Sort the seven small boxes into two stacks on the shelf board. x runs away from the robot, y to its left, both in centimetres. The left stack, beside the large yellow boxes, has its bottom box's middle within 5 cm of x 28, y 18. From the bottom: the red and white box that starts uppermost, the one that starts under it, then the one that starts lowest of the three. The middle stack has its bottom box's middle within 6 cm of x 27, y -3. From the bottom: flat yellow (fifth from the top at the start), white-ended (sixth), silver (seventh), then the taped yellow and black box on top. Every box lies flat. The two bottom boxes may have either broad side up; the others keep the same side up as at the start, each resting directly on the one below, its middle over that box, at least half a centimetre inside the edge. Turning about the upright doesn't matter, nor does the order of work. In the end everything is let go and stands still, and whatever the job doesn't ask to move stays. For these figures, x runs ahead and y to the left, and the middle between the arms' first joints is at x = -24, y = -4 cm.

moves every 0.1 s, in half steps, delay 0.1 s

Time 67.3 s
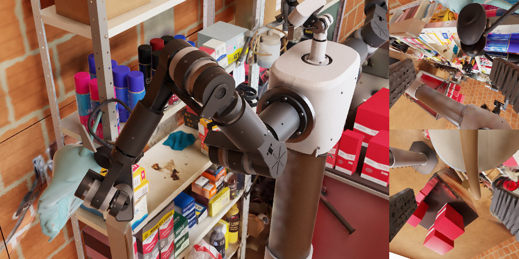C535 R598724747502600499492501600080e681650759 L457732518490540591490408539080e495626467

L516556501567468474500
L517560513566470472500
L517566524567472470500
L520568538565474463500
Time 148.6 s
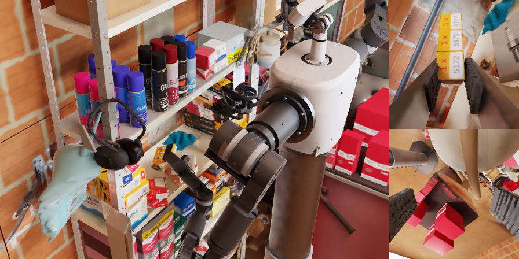C535 R598724747502600499492501600080e681650759 L479808647461510592540591507023e492789498

L534526478496546552490
L533524481500546552490
L521516488502534540490
L513510491502524530490
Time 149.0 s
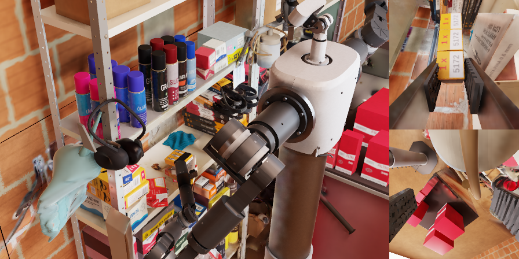C535 R598724747502600499492501600080e681650759 L487814643490502600506600499023e476779495

L502502496502512513490
L497502500
hold
hold
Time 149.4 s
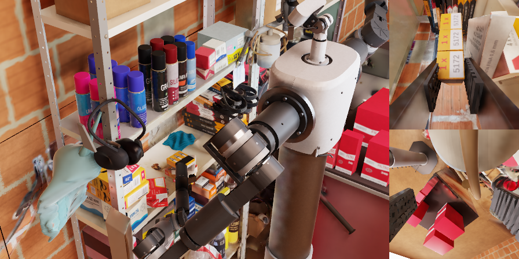C535 R598724747502600499492501600080e681650759 L488814643496501600500600499023e471775498

hold
L497514507
L495532511
L496530515
L498520518
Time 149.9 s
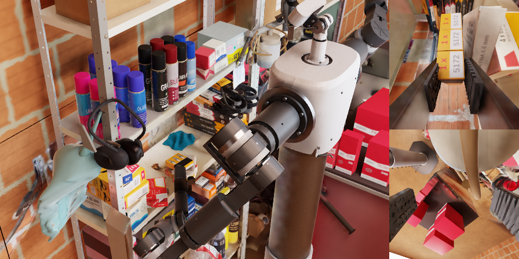C535 R598724747502600499492501600080e681650759 L487819645496501600500600499023e471776500

L501510512500500500519
L501502502500500500519
L502500499500500500510
hold
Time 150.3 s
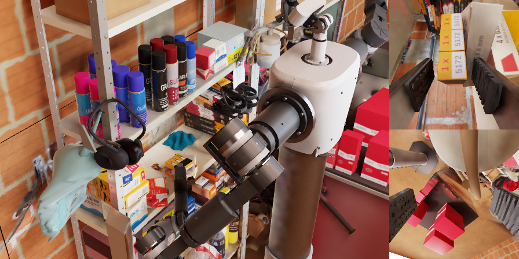C535 R598724747502600499492501600080e681650759 L487820646496500600500600500041e471776501

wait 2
L500500473
L502500447
L504488440484486499522
L509472444469472498522
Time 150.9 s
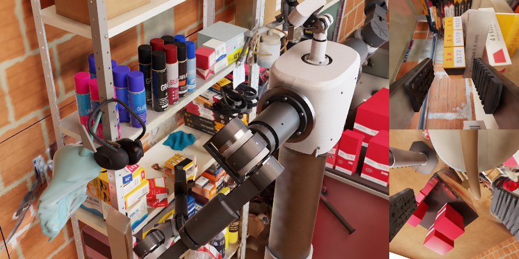C535 R598724747502600499492501600080e681650759 L487818638489509599498600491059e478778491

L510466456474472491525
L510484473485484489517
L518482480485484489505
L509486489488488497500
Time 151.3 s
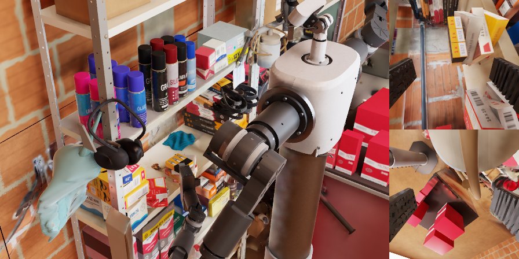C535 R598724747502600499492501600080e681650759 L488814632476522595502597478080e490783480

L514494495495496493500
L506500498
hold
hold
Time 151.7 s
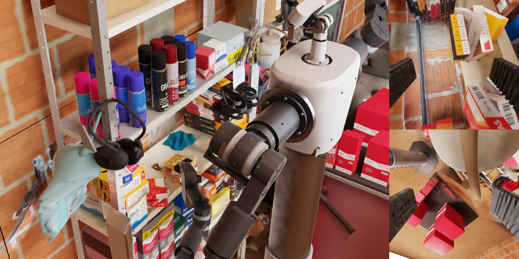C535 R598724747502600499492501600080e681650759 L490813632475525594505597476080e492784479

hold
hold
hold
hold
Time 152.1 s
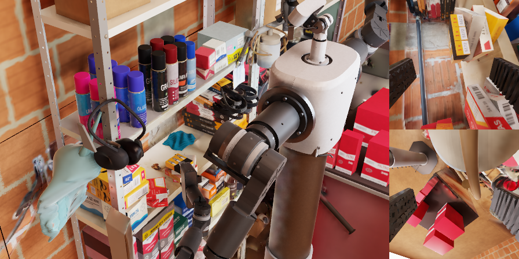C535 R598724747502600499492501600080e681650759 L490813632475525594505597476080e492784479

hold
hold
hold
hold
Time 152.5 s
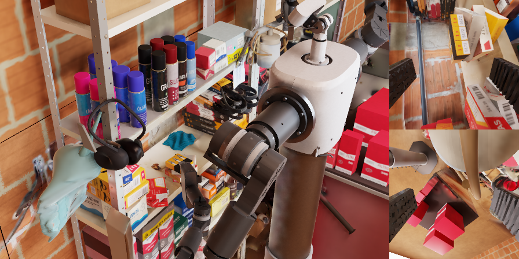C535 R598724747502600499492501600080e681650759 L490813632475525594505597476080e492784479

hold
hold
hold
hold
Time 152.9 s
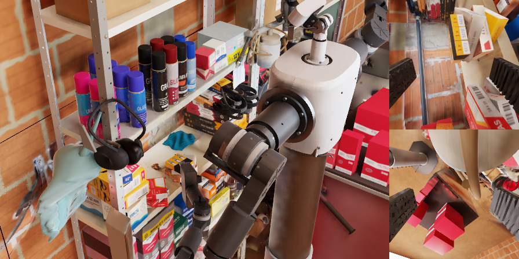C535 R598724747502600499492501600080e681650759 L490813632475525594505597476080e492784479

done
